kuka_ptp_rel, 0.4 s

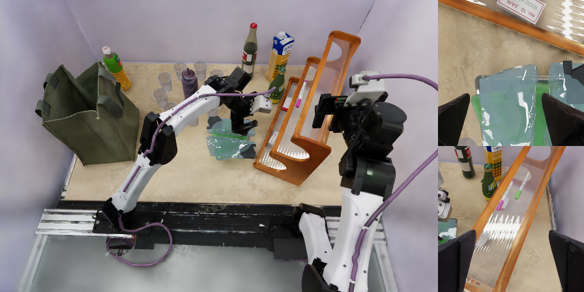R joints -15 43 68 -38 -13 -8, 254 -336 369, 97 -3 -24, 0 -100 9, 90. L joints -43 143 139 -57 28 43, 374 -127 96, -3 -62 -79, -100 6 -1, 90. Camera -144 -34 890, 46 1 -89, 2 -100 0

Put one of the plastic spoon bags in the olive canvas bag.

L: PTP_REL {A1 0.03, A2 -0.32, A3 -0.53, A4 0.33, A5 -0.04, A6 -0.03}
L: GRIP(90.3)
